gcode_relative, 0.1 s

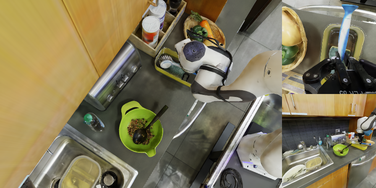R 430 -139 84, -3 -20 -98, -17 96 -20, 16. Camera 407 307 1194, 13 -21 -97, -85 -53 0

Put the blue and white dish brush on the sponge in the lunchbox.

G91 G1 X0.0 Y0.4 Z0.3 A0.0 B0.0 C0.0 S0.0
